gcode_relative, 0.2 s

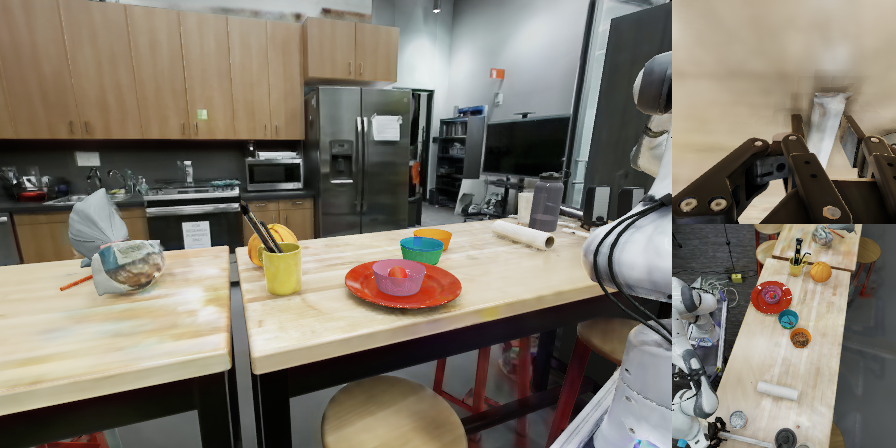R 173 -647 14, 42 -12 -90, 28 96 0, 33. Camera -40 654 330, 78 -58 -24, -60 -80 -1

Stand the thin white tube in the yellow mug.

G91 G1 X0.6 Y0.3 Z-0.2 A0.0 B0.0 C0.0 S18.1
